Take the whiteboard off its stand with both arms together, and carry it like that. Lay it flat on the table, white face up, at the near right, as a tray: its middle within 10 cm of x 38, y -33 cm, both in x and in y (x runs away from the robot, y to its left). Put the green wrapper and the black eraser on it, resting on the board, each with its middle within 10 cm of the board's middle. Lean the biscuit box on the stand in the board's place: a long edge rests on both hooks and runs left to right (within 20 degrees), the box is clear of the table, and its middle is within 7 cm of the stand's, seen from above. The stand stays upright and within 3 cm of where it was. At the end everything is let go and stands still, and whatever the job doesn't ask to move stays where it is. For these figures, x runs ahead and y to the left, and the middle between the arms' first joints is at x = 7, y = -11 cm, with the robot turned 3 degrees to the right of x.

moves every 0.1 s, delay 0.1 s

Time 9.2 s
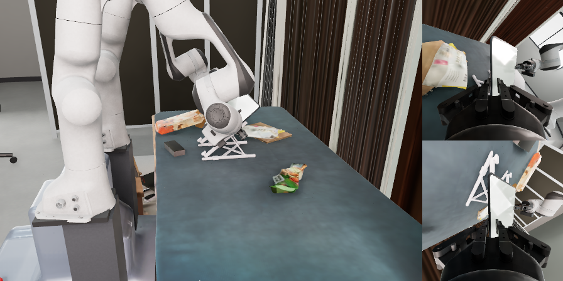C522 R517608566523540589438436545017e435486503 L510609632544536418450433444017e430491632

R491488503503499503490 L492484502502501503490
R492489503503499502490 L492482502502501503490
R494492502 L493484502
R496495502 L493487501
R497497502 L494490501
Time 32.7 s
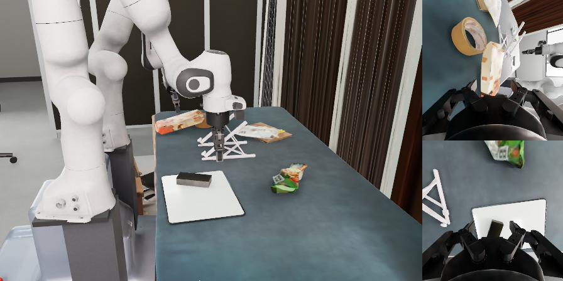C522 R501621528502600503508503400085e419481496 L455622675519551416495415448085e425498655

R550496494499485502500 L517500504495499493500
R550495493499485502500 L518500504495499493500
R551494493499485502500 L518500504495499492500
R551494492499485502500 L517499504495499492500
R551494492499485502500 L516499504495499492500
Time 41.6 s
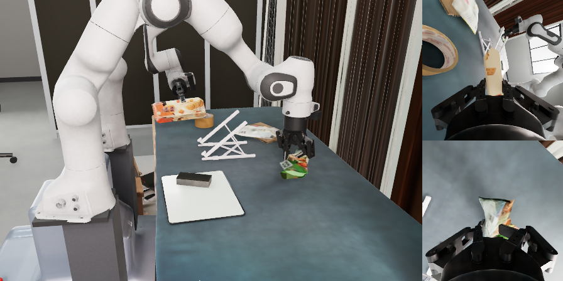C522 R561627530500600500568500426034e461505509 L465614659522536409483410460034e424495651

R503503501
R503502502
R503502501
R504502501
R504502500
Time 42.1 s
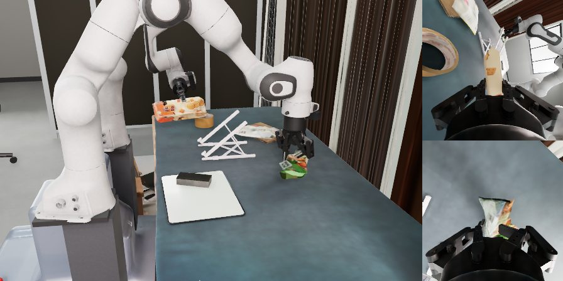C522 R561627530500600500568500427034e460505509 L465614659522536410483410460034e424495651

R504502500
R504502500
R504502501
R504502501
R504501501
R503500501
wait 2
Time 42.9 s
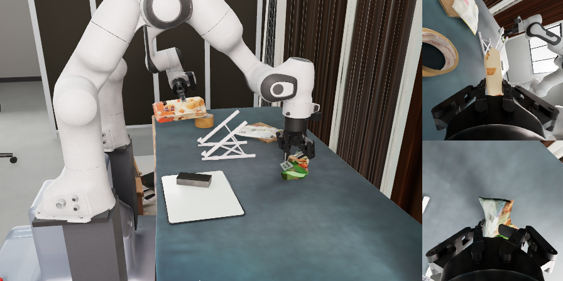C522 R562628530500600500568500427034e461506509 L465614659522536410483410460034e424495651

hold
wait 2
R487501495500503501490 L500496497501503500490
R475501490500506500490 L500492495502506500490
R462501485499510500490 L502487491504510500490
R451499480499513500490 L505484489505512500490
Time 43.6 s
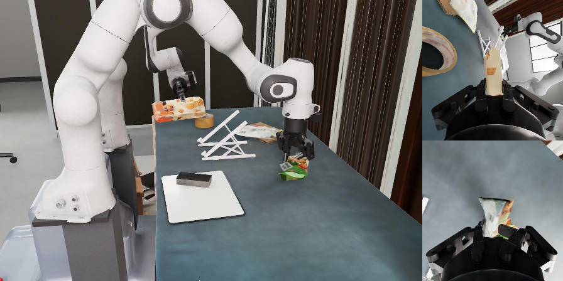C522 R560630529500600499564499423033e460504509 L464613658518537409481410460034e424494649

R444495479498514499490 L508483485506514500490
R440492479498515499490 L510483481507515500490
R439490479498515499490 L512485478508516500490
R438490480499515499490 L513488476508517499490
R439490479499515498490 L514491475508517499490
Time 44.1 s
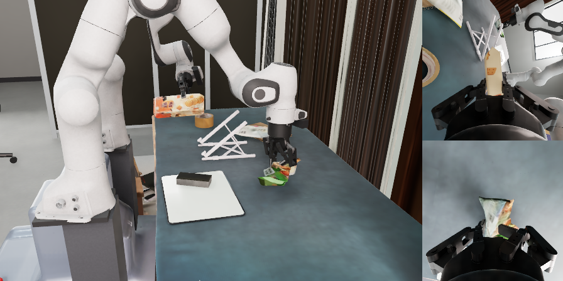C522 R546631522500600496550497414033e453498508 L466607652502543410474413458034e422491644

R439491479499516498490 L514494474508516499490
R439491479500516499490 L515496474508516500490
R439491480500516499490 L515496475508516500490
R440491481501515499490 L516497475508516499490
R440490482501515498490 L518497476508516499490
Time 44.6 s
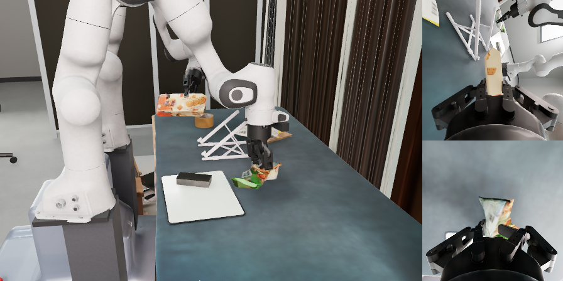C522 R528630514501600494529494405033e441490504 L471603640481550415464416459033e421488636

R439490482502514499490 L519497476507515499490
R439490483502514499490 L520497477507515499490
R439491483503514499490 L520498477506515499490
R439491484504514499490 L520499477506515499490
R439493485504514499490 L521499477506515499490
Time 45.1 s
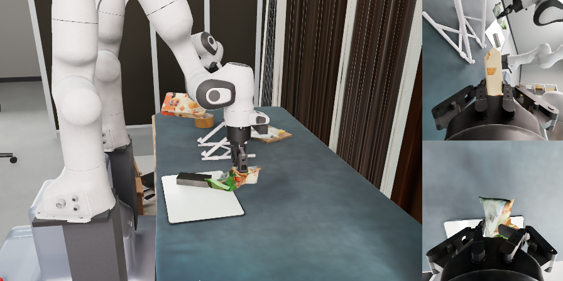C522 R511628507501600494511494401033e431484498 L476601630465555424456419461033e423487631

R439495485505514500490 L522500477505515499490
R443501486505513500490 L523501477505515498490
R448507487505511500490 L523502477504515499490
R461514491504508500490 L524504477504515499490
R473520496503505500490 L525505477504515499490
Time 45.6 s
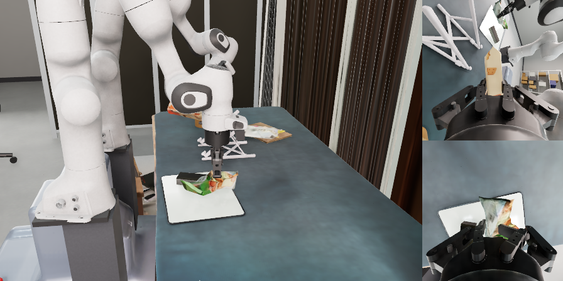C522 R497629503500600497497497400033e422481493 L481599622454560434448422465033e425487628

R482520499502503500490 L526507477503515500490
R488520501 L526508477502515500490
R490520501 L527509477502515501490
R491520502 L527509477502515501490
R491516502 L528509477502515501490
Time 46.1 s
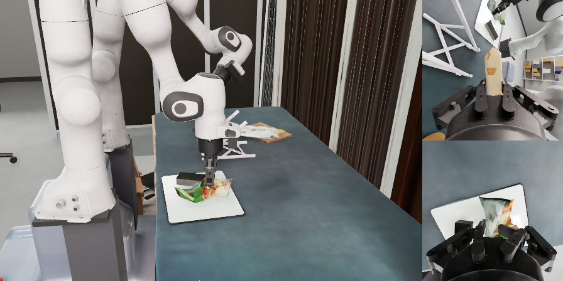C522 R493635502501600499493499400032e424482494 L488598613444564447440425472033e429489624

R491511502 L528509476501515501490
R492507502 L528510476501515501490
R493504503 L528510475501515500490
R494503503502499500540 L528511475501515500490
R493502503502499500540 L528511475501515500490
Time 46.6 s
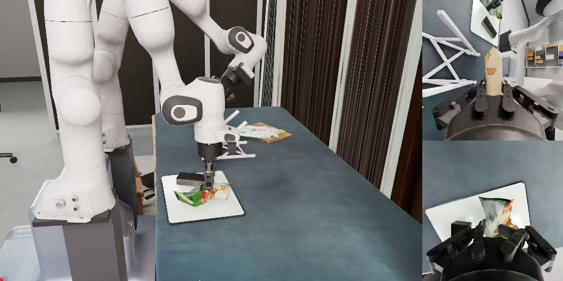C522 R493637502500600499493499400032e427483496 L496599603436567461434427482033e436493620

R493503500501499501540 L528512475500515500490
R493503496500500501540 L528513474500515500490
R494502494500500500531 L527515475500515500490
R494502491500500501519 L525517475500515499490
R494502488500500501506 L522519477499515499490
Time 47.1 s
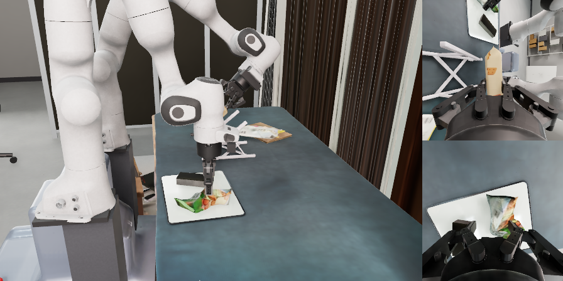C522 R492637502500600500494500400082e427483496 L502601595432569474431428490033e442497616

R496501486 L519520478499514499490
R497487488 L511522483498511500490
R497472490 L504523488497508501490
R497457493 L501523493496505501490
R497444495 L500522496496504500490
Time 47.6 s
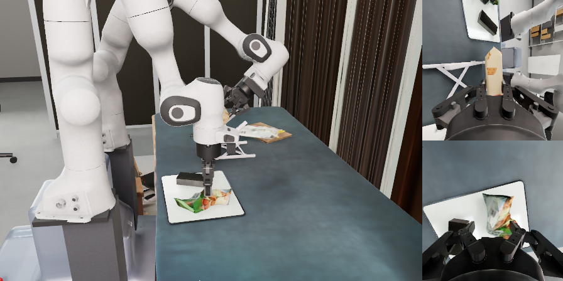C522 R491636500499600499495499400085e425482494 L504605589430570484430429497033e447501612

R497437496 L499521496497503499490
R496449496 L499518496497503499490
R493451495 L497518495497503499490
R490452494 L496518495497503499490
R487450493 L495520495497503499490
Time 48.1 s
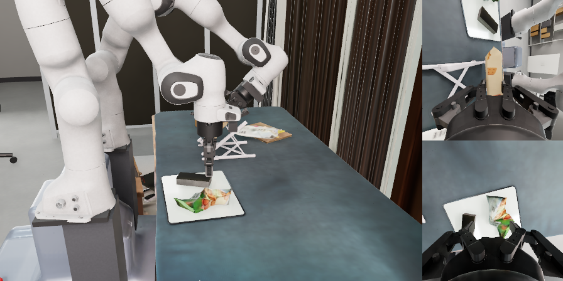C522 R492618500499600501495501400085e405480485 L503609589430569485430429498033e448502612

R489458493 L496518495497503499490
R488455492498502499500 L496516495497502499490
R486453491498502499500 L497515495497502499490
R484449490497502499500 L497515494496502499490
R487458489497502498500 L498513494496502499490
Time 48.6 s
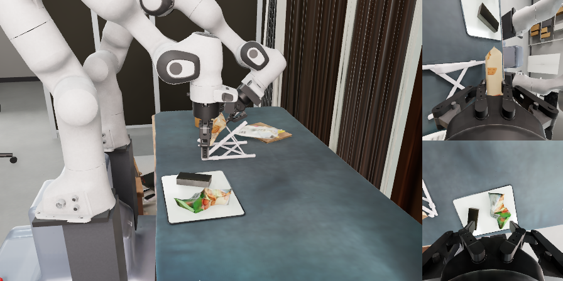C522 R489603500498600502496502400085e389481480 L501611589430569485430428498032e448502612

R486458489497502498500 L498513494496502499490
R484461488497502499500 L498513494497502499490
R484463488497502499500 L498513494497502499490
R486465488497502499500 L497513494497502499490
R487470488496502499500 L498513494496502499490
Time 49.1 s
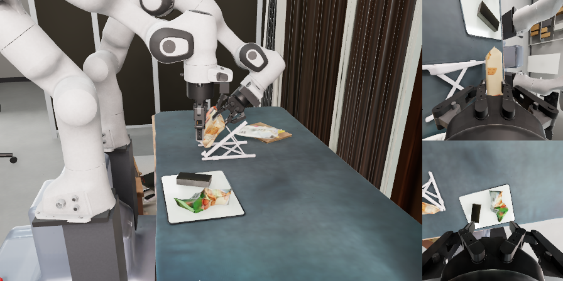C522 R486592500499600503496503400085e377485476 L500613589429569485430428498032e448502612

R488475488496502499500 L498513494496502499490
R489480489496503499500 L498512494496502499490
R490483488496503500500 L498512494497502499490
R491485488496503500500 L498512494497502498490
R491485488497503500500 L498512494497502498490
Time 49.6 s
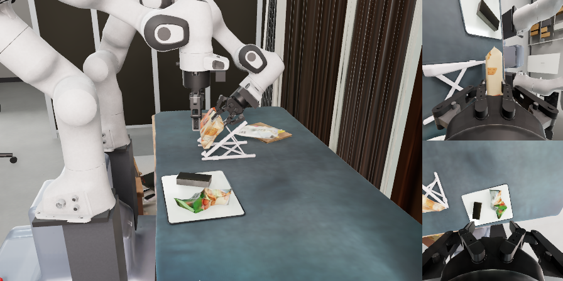C522 R484585500500600503496503400085e371488475 L500614589429569485430428498032e448502612

R491485488497503499500 L498511494497502499490
R491485489497503499500 L498510494497502499490
R491487489497503499500 L499509494496502499490
R492490489497503500500 L499509494496502499490
R493492489497503500500 L500509494496502499490
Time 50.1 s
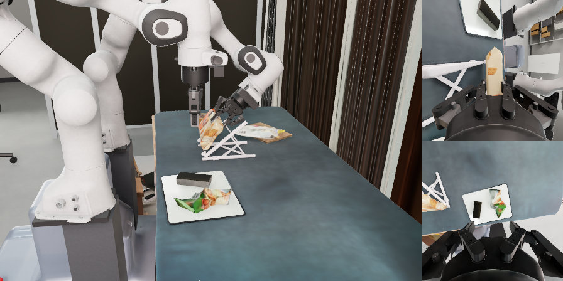C522 R483582500500600503496503400085e369489474 L499615589429569485430428498032e448502612

R493494489497503500500 L500509494497502499490
R494494490497502500500 L500508495497501499490
R494494490497502500500 L500506496
R495495491497502500500 L501504498
R496496493497502499500 L501502499
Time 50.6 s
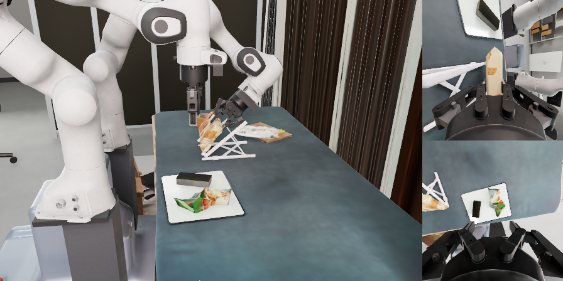C522 R482581498499600502495502400085e368489474 L499617587430570485429429501032e448502612

R498498496
L502500500
R499502500 L502500499
R499503501 L502500499
R499504501 L502500498
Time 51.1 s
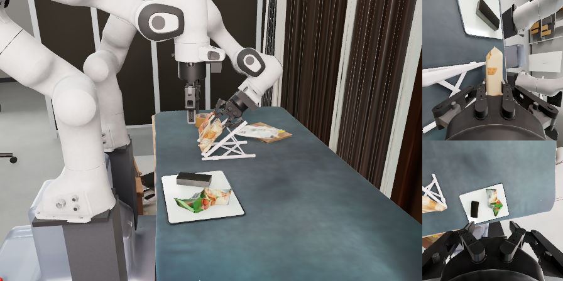C522 R481579497500600499493499400085e366490474 L499617588430570485429429501032e448503612

R499503501 L502499498
R500503501 L501499497
L501499497
L501499498
L501499498
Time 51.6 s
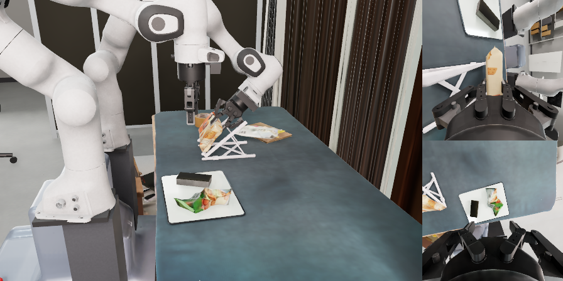C522 R481580497500600499493499400085e366490474 L499617588430570484429429502032e448503612

R502500501 L501500499
R502500501
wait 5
L501502501501499500490
L501503501502497500490
L501505502503496500490
L501506502503494500490
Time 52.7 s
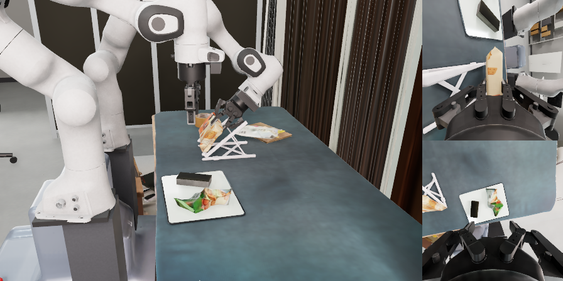C522 R481580497500600499493499400085e366490474 L499617587430570484429429501032e448503612

L501505502503495500490
L500504502502496500490
L499503502502497500540
L499503502502498500540
L499503502502498500540
